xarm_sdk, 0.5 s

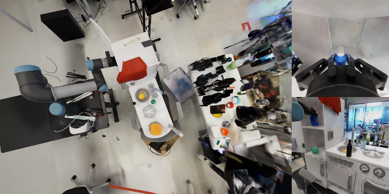R 710 277 337, 93 14 -34, 15 -99 0, 38. Camera 787 -155 1200, 2 11 -99, 98 -20 0
arm.set_servo_cartesian([709.9, 277.3, 337.2, 179.9, -70.3, 8.6])
arm.set_gripper_position(376)

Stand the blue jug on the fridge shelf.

arm.set_servo_cartesian([710.7, 275.8, 336.8, 179.5, -70.4, 8.5])
arm.set_gripper_position(604)
